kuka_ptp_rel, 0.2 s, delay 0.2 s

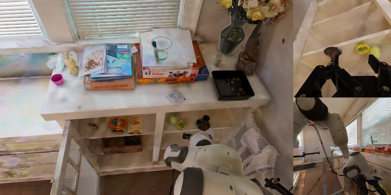R joints -39 47 5 -115 7 197 -8, 569 -411 157, 45 -31 -83, 58 81 1, 68. Camera 229 1 1135, 56 -21 -80, -33 -94 1

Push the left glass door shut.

PTP_REL {A1 0.81, A2 -1.76, A3 0.50, A4 -2.42, A5 -0.32, A6 0.13, A7 -0.17}
GRIP(68.3)
